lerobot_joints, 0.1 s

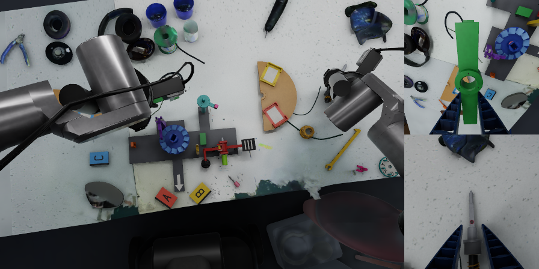R joints -46 -62 64 -62 -40 41 -12, 491 -502 52, 45 -36 -82, -62 -78 0, 31. L joints -101 41 -92 -89 -93 -73 -89, 435 86 211, 20 11 -97, -94 -27 -22, 24. Camera 241 -57 859, 17 -2 -99, -11 -99 0
{"right_j1.pos": -46.4, "right_j2.pos": -61.9, "right_j3.pos": 63.8, "right_j4.pos": -61.9, "right_j5.pos": -39.6, "right_j6.pos": 41.2, "right_j7.pos": -11.7, "right_grip.pos": 31, "left_j1.pos": -101.3, "left_j2.pos": 40.5, "left_j3.pos": -92.2, "left_j4.pos": -88.6, "left_j5.pos": -92.9, "left_j6.pos": -72.9, "left_j7.pos": -89.1, "left_grip.pos": 24}

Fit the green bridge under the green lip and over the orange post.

{"right_j1.pos": -46.4, "right_j2.pos": -61.9, "right_j3.pos": 63.8, "right_j4.pos": -61.9, "right_j5.pos": -39.6, "right_j6.pos": 41.2, "right_j7.pos": -11.7, "right_grip.pos": 30, "left_j1.pos": -102.1, "left_j2.pos": 38.8, "left_j3.pos": -92.2, "left_j4.pos": -88.0, "left_j5.pos": -91.7, "left_j6.pos": -73.6, "left_j7.pos": -88.3, "left_grip.pos": 12}
